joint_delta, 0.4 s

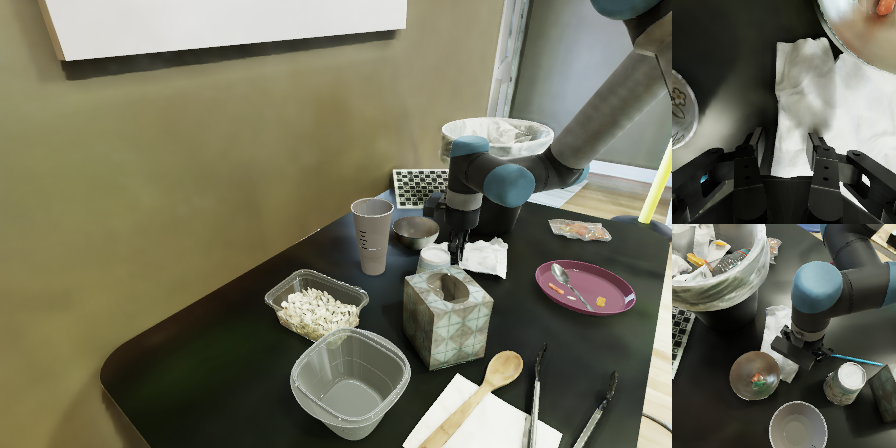R joints -208 -53 111 -147 -90 -45, 561 -149 23, -1 0 -100, 30 -96 -1, 38. Camera 207 598 553, 63 -62 -47, -71 -70 -4

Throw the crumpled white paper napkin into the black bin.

R502496508491500501462
